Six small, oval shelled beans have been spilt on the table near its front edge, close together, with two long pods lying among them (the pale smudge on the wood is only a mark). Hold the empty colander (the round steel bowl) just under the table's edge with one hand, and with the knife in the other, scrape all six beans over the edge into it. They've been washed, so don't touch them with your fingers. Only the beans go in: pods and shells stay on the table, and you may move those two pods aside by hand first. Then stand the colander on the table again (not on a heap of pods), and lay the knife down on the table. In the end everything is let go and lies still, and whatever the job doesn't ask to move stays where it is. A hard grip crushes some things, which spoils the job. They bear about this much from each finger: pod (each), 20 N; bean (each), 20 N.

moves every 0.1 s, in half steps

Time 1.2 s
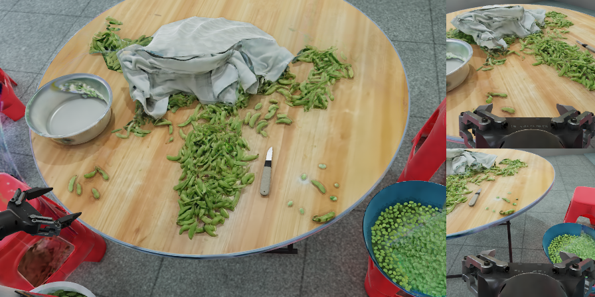C554 R550689286511560579599504483103e488639153 L399687356549558565578502438104e356652217

R498504523496494499494 L488500516505508509494
R498510549493486498494 L476500532508516519494
R497510568493482496486 L468502541511520524490e416478556
R497514568491482496489e631512528 L466502541511520524493e418470555
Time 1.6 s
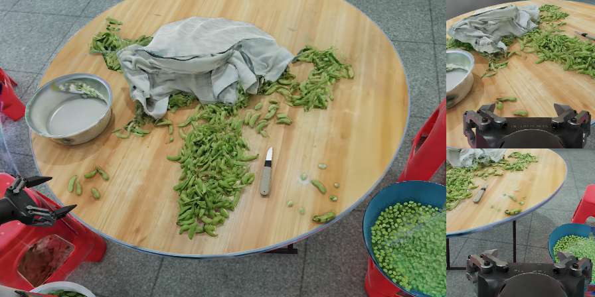C554 R549691294506563577600502491095e500644156 L396687361550560563571514431097e346651224

R495512570491482496487e641498534 L463508538509520524491
R496516566488480495492 L466506539509520524494
R497514568489480497491 L466504539509520524491
R499512569491482496494 L466502541511520524494
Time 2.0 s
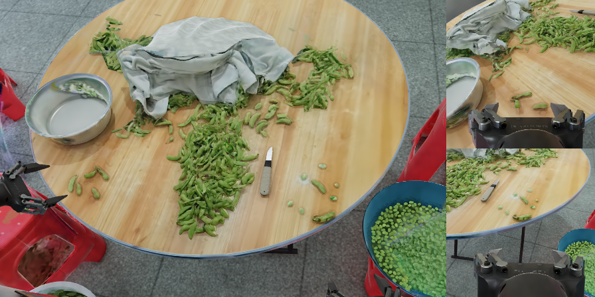C554 R548693310496569572600499506080e533642167 L388688370548564560554533422085e332645237

R500518565488482495486e648438573 L464502542511520524491
R498518565488482495488e633438586 L464502542509520524494
R503516566488482495487 L464502542509520524491
R503516566489482497493 L466502541511520524494
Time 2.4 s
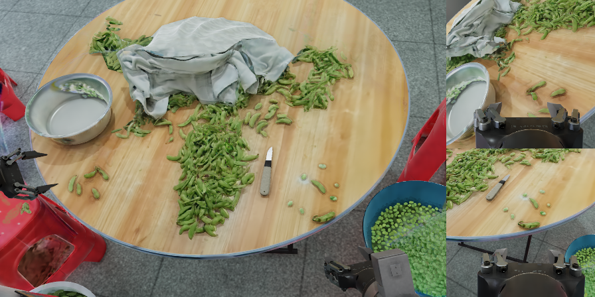C554 R546697324488575565598498520065e558631185 L382688378545568558534547418075e324640247

R506514569490482495491e580456604 L464502542511520522491
R506512569490482495493e570456605 L464502542509520522493
R510510570490484495491 L462504542509518524491
R508508571490484495494 L466502541511520524494
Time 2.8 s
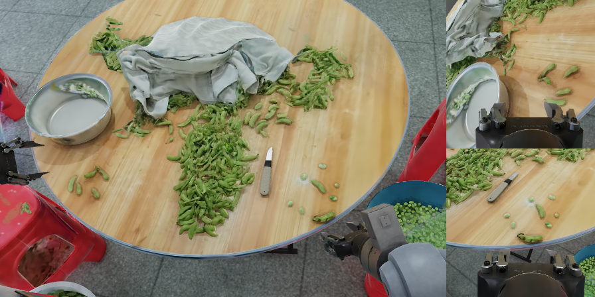C554 R545700336482579558595498532057e570625203 L376689385542571557516556419066e319636256

R507510573490482495486 L466502541511520524491
R507508573490482495488 L464502542511520524494
R509510572490484495487 L466504541509520524491
R510510570490484495493 L466506539509518522494
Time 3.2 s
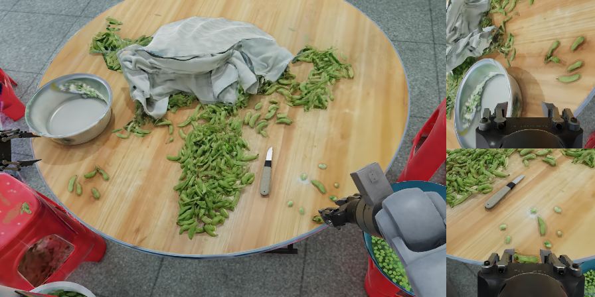C554 R544702351476585548589499546040e576620227 L369689395538573556490564424055e315630265

R510506543494492495500 L478504523506510513500
R511504538497494497493 L478504519503510512489
R502510537493490498494 L481504522506514515489
R500508544493490498500e496484566 L478502525506510515492
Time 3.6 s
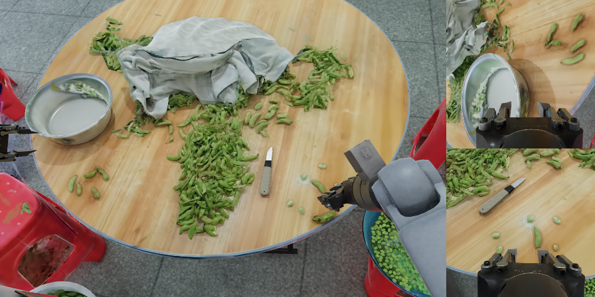C554 R543704360474587542585499553033e576619239 L365689400535574557477566428044e314627270

R506504529498494499500e500476544 L487506512502506508500
R509504522498496499494 L489502512502506508500
R506506519495496497494 L487504512503506510500
R502504520 L491502513504506507500
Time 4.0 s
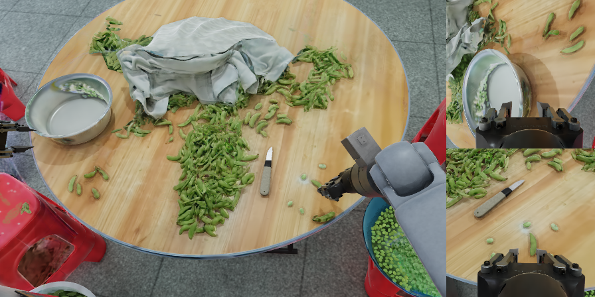C554 R544705365474588539583500556028e575616247 L363689403534575557470566431042e313625273

R504502515498498499500 L492504509502506506500
R505504511498496499500e499472525 L492502507502504506500
R502502514e500468527 L492502507502504506500
R506502513499498498500 L493502506
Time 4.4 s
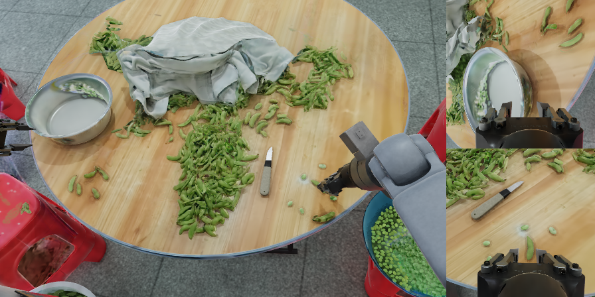C554 R544705367473589538582500558028e575612252 L361689404533575557466566433042e313624274

R503502512498496499500 L494502508501504504500
R502502508 L495502506
R504500507 L497500503
Re500486506
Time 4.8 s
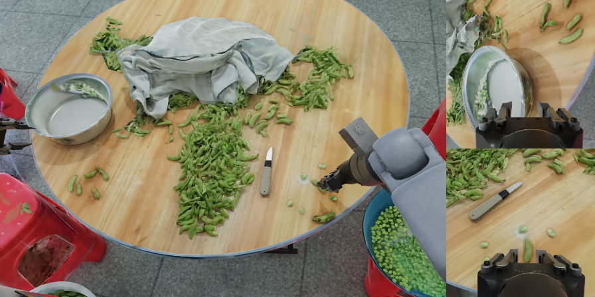C554 R544705368473589536581500559028e574612254 L360690405533576557464565434042e313624275

Re502486506
hold
hold
hold
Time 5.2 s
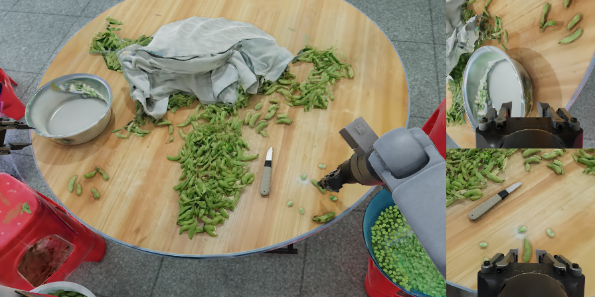C554 R544705369473589537581500559028e574610255 L360690405533576557464565434042e313624275

hold
hold
hold
hold
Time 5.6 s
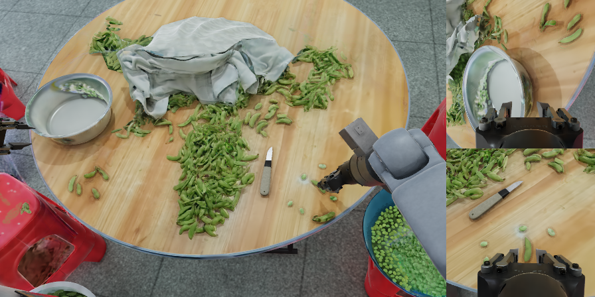C554 R544706368473589536581500559028e574610255 L360690405533576557463565434042e313624275

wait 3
R499504502
R499510504500502500500
R497512505
R498516501e499490511
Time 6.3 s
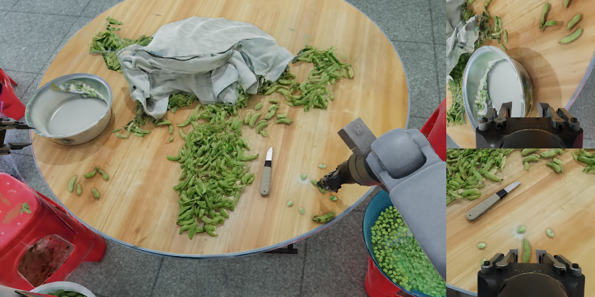C554 R544707369473589537581500558028e574610256 L360690405533576557463565434042e313624275

R499514502500502500500e498484513
R503512503
R499510504500502500500
R499512504
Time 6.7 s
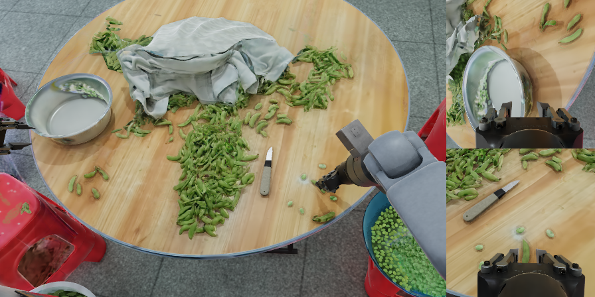C554 R544709370474589537582500557028e573609258 L360690405533576557463565434042e313624275

R500516500e497490511
R500516500e498486513
R504512499
R502510501
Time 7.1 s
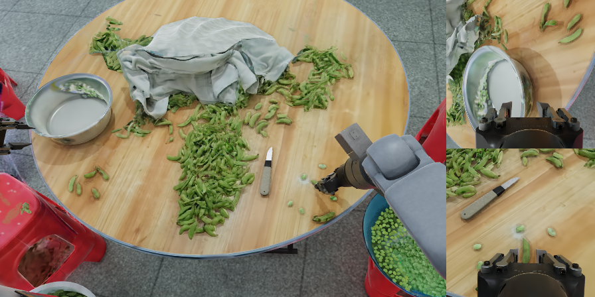C554 R544712371474589537582500557028e573608260 L360690405533576557463565434042e313624275

R500508500
R499510496
R499510496e498484509
R499510496e498480513
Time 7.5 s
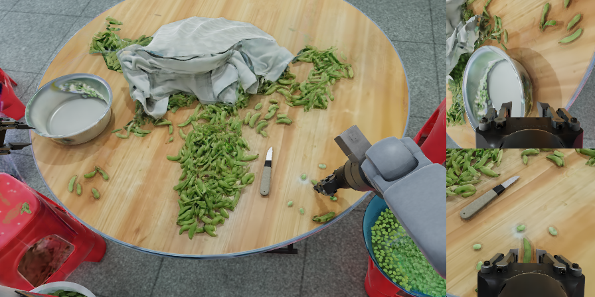C554 R543713371473589537582501557028e572607261 L360690405533576557463565434042e313624275

R504504499
R502504501
R500506500
R499506498
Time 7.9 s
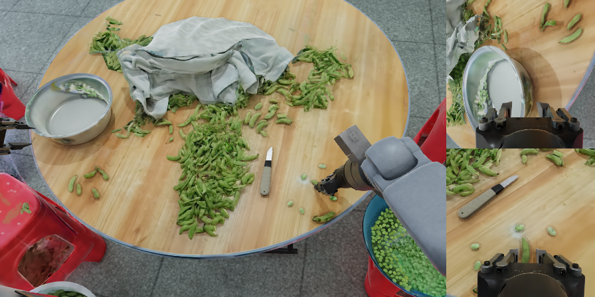C554 R544714371474589537582500557028e572605262 L360690405533576557463565434042e313624275

R499508496e498486509
R499508496e497484511
R503508497
R503510495
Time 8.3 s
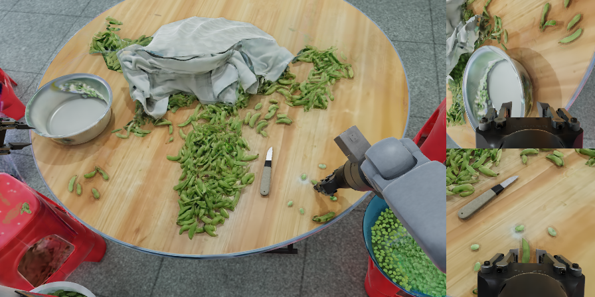C554 R543714371474589538582500557028e572603264 L360690405533576557463565434042e313624275

R501512496
R500500500
R500500500500500500500
hold
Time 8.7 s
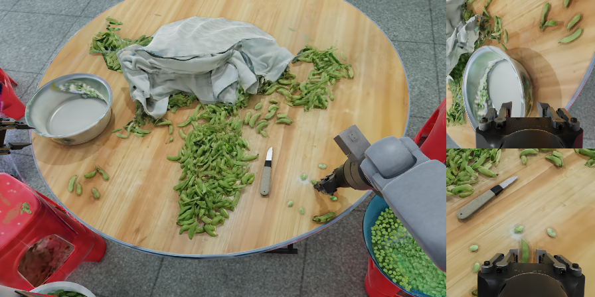C554 R544714372474589538582500557028e572603264 L360690405533576557463565434042e313624275

hold
R501502498500500500495
R501502498500500500495
R499502498500500500494
R499502498500500500494
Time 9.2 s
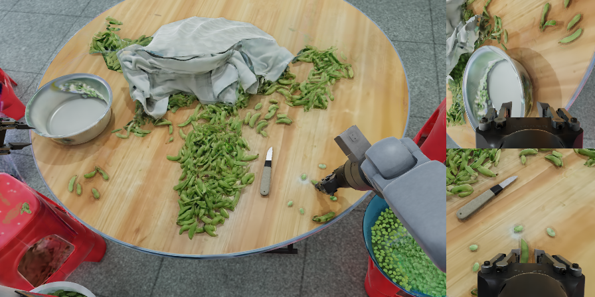C554 R544714372474589538582500557022e572603264 L360690405533576557463565434042e313624275

R499502498500500500494
R499500498500500500494
R500500500500500500494
R500500500500500500494
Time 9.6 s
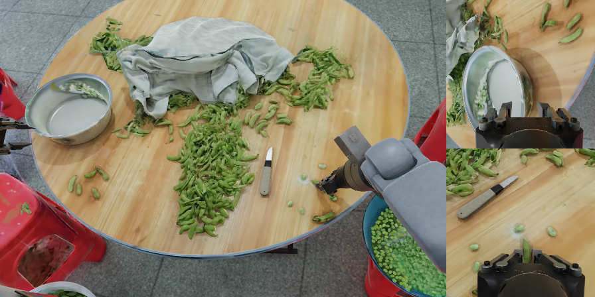C554 R544714371474589538582500557014e572603264 L360690405533576557463565434042e313624275

R500500500500500500494
hold
hold
hold
R500500500500500500507
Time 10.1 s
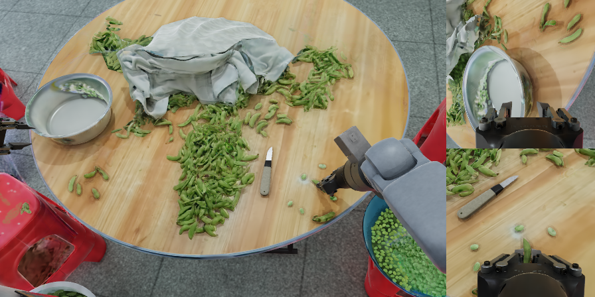C554 R544714371474589538582500557012e572603264 L360690405533576557463565434042e313624275

hold
hold
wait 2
R500476500500506500500
R500452500500512500500
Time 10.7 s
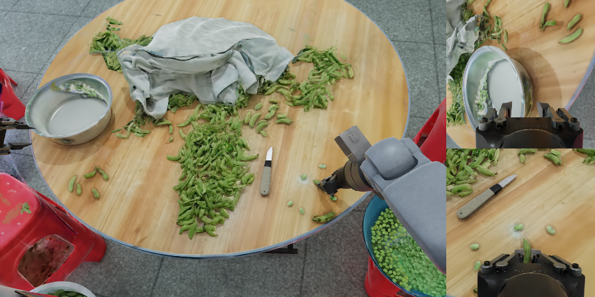C554 R544714371475589538583500555012e572603263 L360690405533576557463565434042e313624275

R496444514501524502500
R494452521501532502500
R488472539500534500500e493490519
R489488555500534500500e482494545
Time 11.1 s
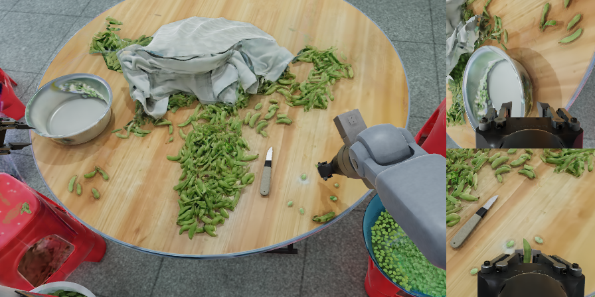C554 R544705377485589543595501532012e572602263 L360690405533576557463565434042e313624275

R490494565499534498500
R497496568500538500500
R493502569500538500500
R494504566498538501500e459506566
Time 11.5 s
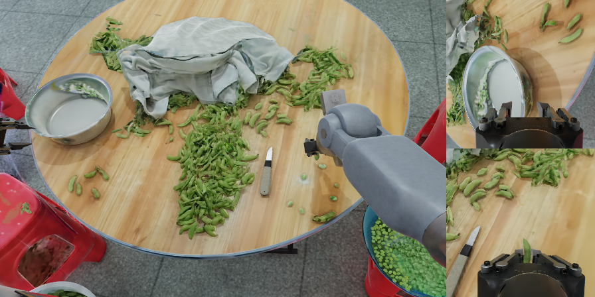C554 R542704391497589545600501505012e566605274 L360690405533576557463565434042e313624275

R495500568501538502500e454498570
R504496572501538498500
R502498570499538498500
R495500570500536500500
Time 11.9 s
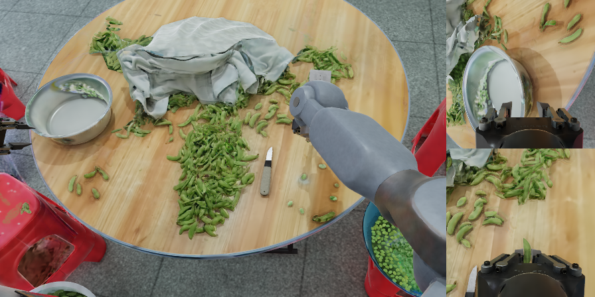C554 R541704405510589544598500478012e555607288 L360690405533576557463565434042e313624275

R502500543500522500500e457494546
R506508534500522500500e457496540
R513510538499528498500
R497510532500520500500
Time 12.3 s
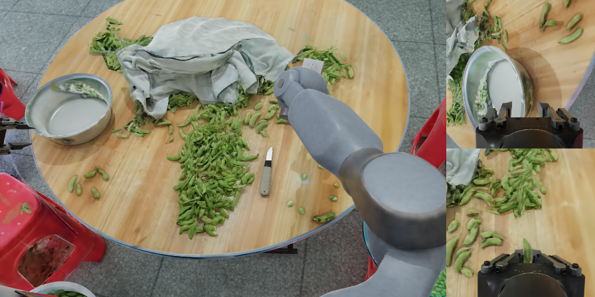C554 R541705412516589542593500463012e546608297 L360690405533576557463565434042e313624275

R502518514500510500500
R510524505
R501526504
R499520502
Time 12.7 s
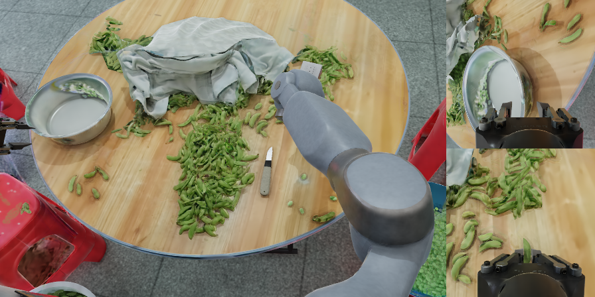C554 R541710414518589541591501459012e542611299 L360690405533576557463565434042e313624275

R501516502e492496507
R502510501e493490506
R502506501
R503504503
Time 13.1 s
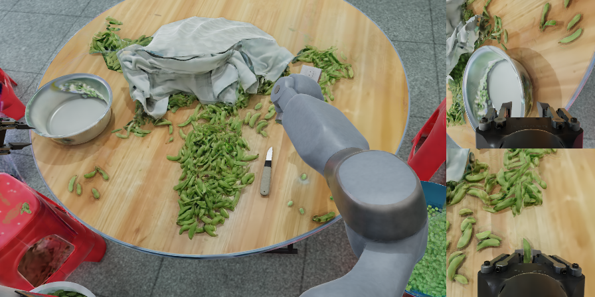C554 R541712414518589541591500459012e541611300 L360690405533576557463565434042e313624275

R501510502
R500512500
R500508500500500500519
R501502502500498500519
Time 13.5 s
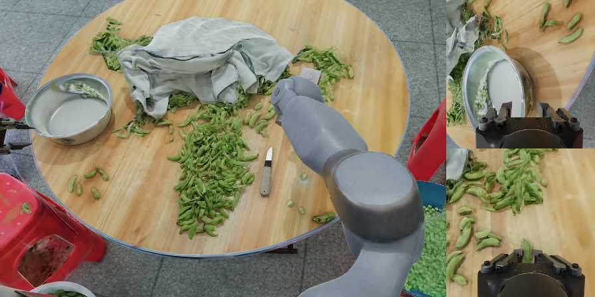C554 R541714414518589541591501459016e540612300 L360690405533576557463565434042e313624275

R501500502500498500514
hold
hold
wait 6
R498480501500496500500 L501504504
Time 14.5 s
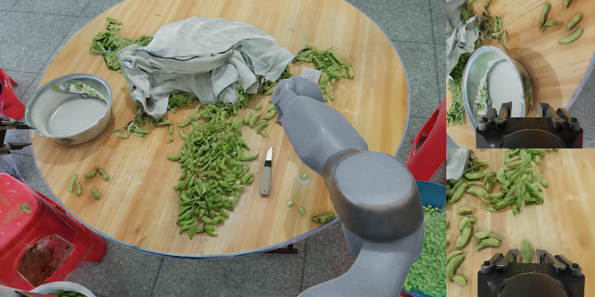C554 R541714414517590541592501460030e541611300 L360690405533576557463565434042e313623275

R498460501500492500500 L500508508
R502450501502478499500 L501510510
R502456501502468499500 L499510511
R503472489500464500500 L499510511
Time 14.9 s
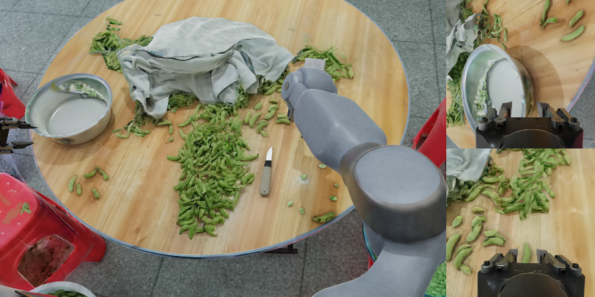C554 R541707414511589544597501474030e545606298 L361691407533576557463565434042e312623277

R501478483500464500500 L499510511
R505486467500464500500 L499510511
R505490461500462500500e530448475 L499508511
R506496455500462500500e525446478 L501510510
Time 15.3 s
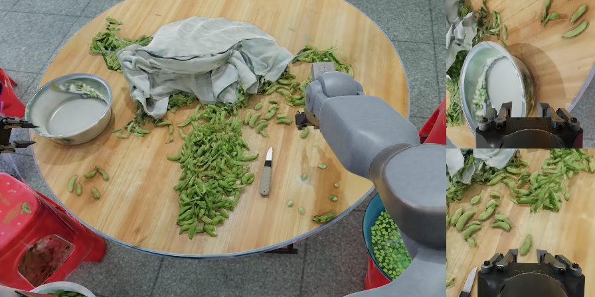C554 R541704409498589545600502502030e552598293 L360693409533576556463565434042e312622280

R508496456501464498500 L501510510
R507500454499464498500 L501510510
R504502455500462500500 L501510510
R505500459500464500500 L501510510
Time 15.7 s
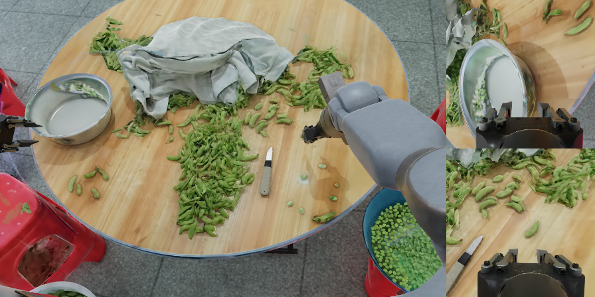C554 R541704398485589542594501533030e556591288 L361695411533576557463565434042e312621283

R508500456500464500500e507472490 L500510508
R504498457500464500500e505474490 L502508508
R509500458499464498500 L502508508
R505500459502464499500 L502508508
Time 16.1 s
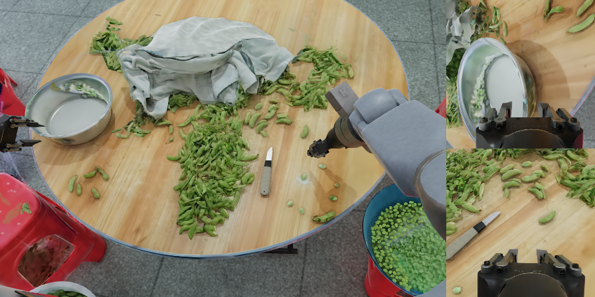C554 R541704390475589537584501555030e557588286 L361697412533576556463565434042e312620285

R509500460502464499500 L502510508
R511498459500464500500 L504510507
R510498462500464500500 L504510507
R512498461502464499500 L502508508
